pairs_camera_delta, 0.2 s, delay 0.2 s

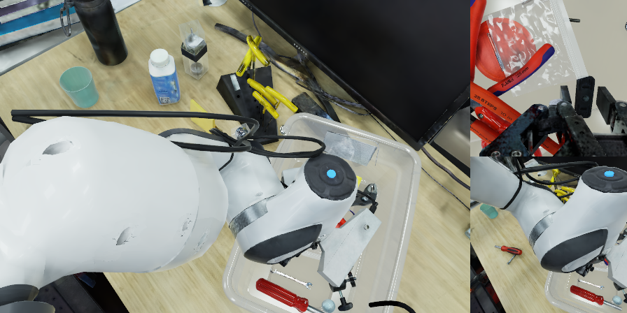R 119 182 800, 0 45 89, -65 68 -34, 34. Camera 813, 0 -46 -89

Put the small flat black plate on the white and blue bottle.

position x=-2 y=+1 z=-1 rotation rx=-0.1 ry=+0.0 rz=+0.0 grip=-3
